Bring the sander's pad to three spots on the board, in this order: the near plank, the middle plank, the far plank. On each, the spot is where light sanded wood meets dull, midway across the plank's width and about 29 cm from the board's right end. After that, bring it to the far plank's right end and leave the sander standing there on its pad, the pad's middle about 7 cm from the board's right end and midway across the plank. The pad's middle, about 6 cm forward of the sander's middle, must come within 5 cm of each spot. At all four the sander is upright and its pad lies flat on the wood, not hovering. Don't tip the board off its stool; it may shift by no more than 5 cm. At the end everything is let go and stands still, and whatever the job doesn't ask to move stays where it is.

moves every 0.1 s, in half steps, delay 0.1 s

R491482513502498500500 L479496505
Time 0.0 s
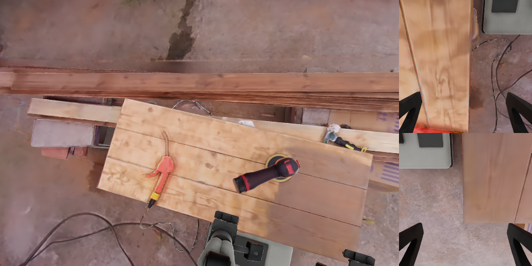C579 R580698181498600500524500597089e621610117 L494697203500600502476502403089e427609164

R479462524504492499500 L461492510
R468446539508490500500 L442488514
R465442544510488500500 L438486517
R458444539510486500500e484464529 L432486517e491450457
R458444539510486500500e481460530 L434484518e496452458
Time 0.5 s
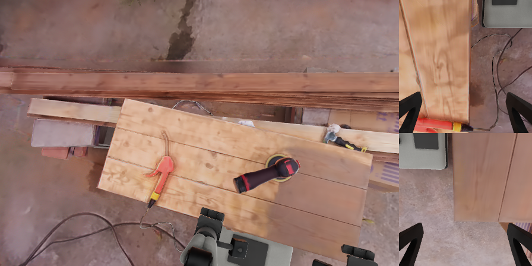C579 R573686189499600505517495598089e619607121 L478695206500600499476499403089e423602155

R463444548512486497500 L436480526
R461448551512486497500 L441478527
R453456545510484500500 L447486517
R456458548512484499500 L456488515
R455464550512484497500e477480539 L482490509
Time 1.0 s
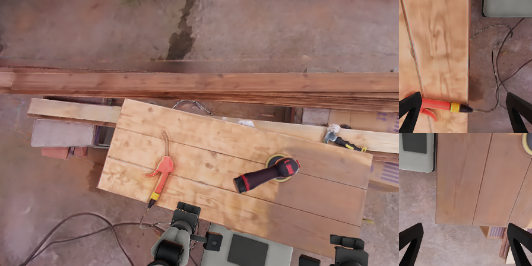C579 R564675201499599514507486599089e615603130 L465693210500600501476501403089e422596148

R451468551512484497500e474478544 L497492505
R445474553512482499500 L507494502
R445482553512480499500 L507494502
R448492558512482499500 L507494502
R448498558512484499500 L507494502
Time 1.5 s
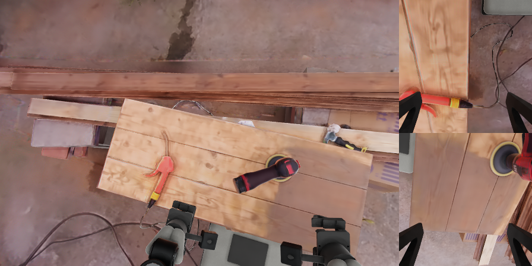C579 R554671213499597522495478597089e610602140 L465692210500600501476501403089e422595147

R447504559512484497500 L504496501
R446510555510482498500
R448518556510482500500
R453524553510484500500
R459526549508488500500
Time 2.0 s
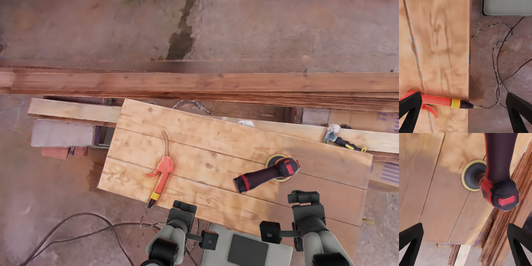C579 R543673229498595532483468593089e603607150 L465692210500600501476501403089e422595147

R462522538506488500500
R466518531504490499500
R480510517504494499500
R481510513502494500500
R483512515502494500500
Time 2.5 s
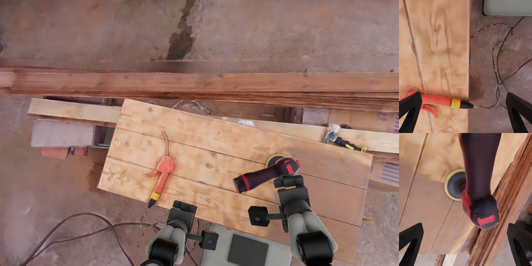C579 R538677236496594535478466591089e598611156 L465692210500600501476501403089e422595147

R483512516502494500500
R484508512504494499500
R486506512504494501500 Le508492500
R485508508 Le508492500
R490508509 L502496508
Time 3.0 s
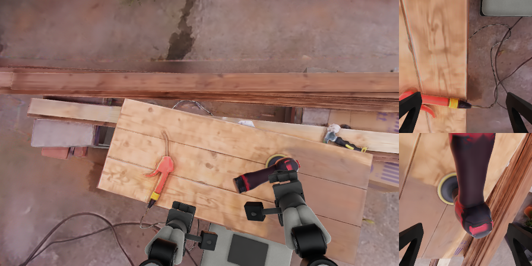C579 R536679239496593536476464590089e596613158 L464692209500600499477499403089e422594146

R490504509 L506496509
R487504507502496500500 L500508494
R489502507 L500508492
R490500502
R492500502 L499498504
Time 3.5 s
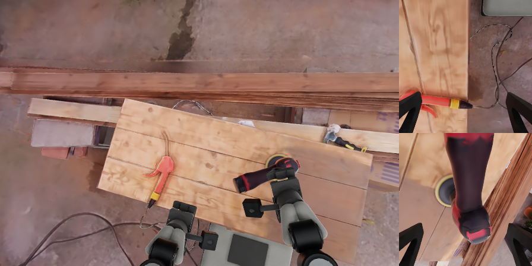C579 R535680241496593536476464590089e595614159 L465691210500600501476501403089e423594147

R494500501
R494500501
R494498501
R494500500
R496500501
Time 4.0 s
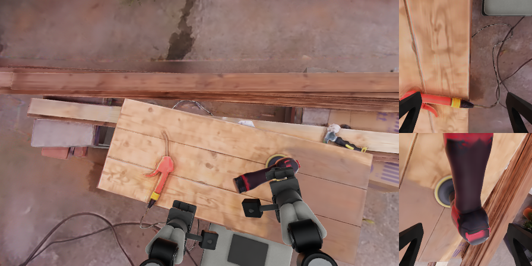C579 R534680241495593536475464590089e595615160 L465692210500600501476501403089e423594147

hold
hold
hold
R496520509
R494542518
R492558518
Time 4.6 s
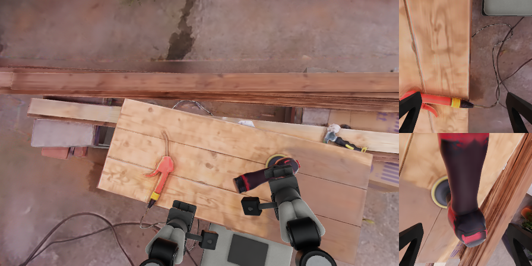C579 R534685244495593537475463589089e593617161 L465692210500600501476501403089e423594147

R489558515498498500500
R492536508
R493528506
R494526510
R496528509
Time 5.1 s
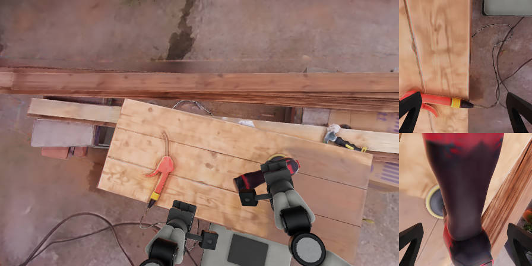C579 R533693247495593537474463589089e590622163 L465692210500600501476501403089e423594147

R495524505
R495516503
R497512503500498500490
R497512503500498500490
R499512502500500500495
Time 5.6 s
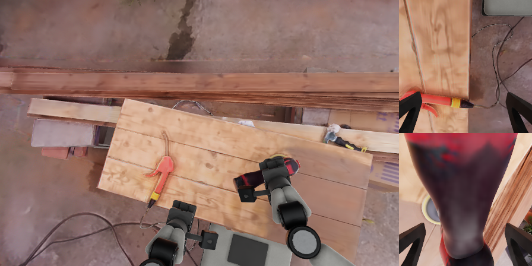C579 R532697249495593537473463589079e588625164 L465692210500600501476501403089e423594147

R499512502
R499512502
R499512502
R498508500
R498502499
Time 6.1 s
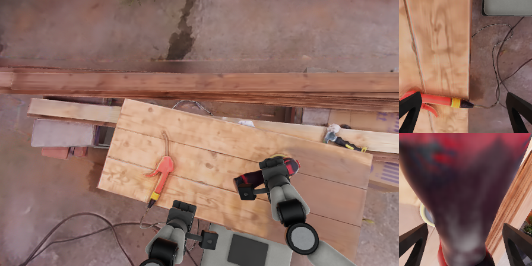C579 R533699249495593537474463589079e588627164 L465692210500600501476501403089e423594147

hold
hold
R500500498500500500460
R500500500500500500460
R502502500500500500460
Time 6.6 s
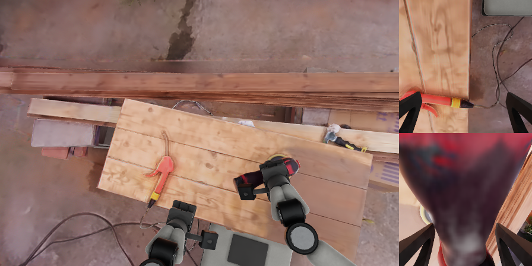C579 R532699249495593537474463589044e588627164 L465692210500600501476501403089e423594147

R500500500500500500460
R500500500500500500460
R500500500500500500460
R500488500
R500476500
R498462499
